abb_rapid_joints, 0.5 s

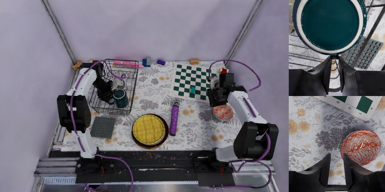R joints -6 81 61 -44 -1 -17, 305 -344 124, 46 -3 -89, 16 -98 12, 28. L joints -3 106 93 -77 24 74, 336 257 131, -1 -40 -92, -97 -21 10, 13. Camera -185 50 917, 57 0 -82, -1 -100 0
T_ROB_R: MoveAbsJ [-6.1,80.6,61.3,-44.2,-0.9,-16.8], vmax, fine, tool0;
T_ROB_R: g_MoveTo 28.1;
T_ROB_L: MoveAbsJ [-2.5,106.2,93.0,-76.7,23.7,74.2], vmax, fine, tool0;
T_ROB_L: g_MoveTo 12.9;

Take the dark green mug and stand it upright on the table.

T_ROB_R: MoveAbsJ [-6.7,82.3,69.5,-50.9,-18.6,-6.1], vmax, fine, tool0;
T_ROB_R: g_MoveTo 33.7;
T_ROB_L: MoveAbsJ [-1.6,97.7,99.9,-80.9,28.8,71.1], vmax, fine, tool0;
T_ROB_L: g_MoveTo 0.0;
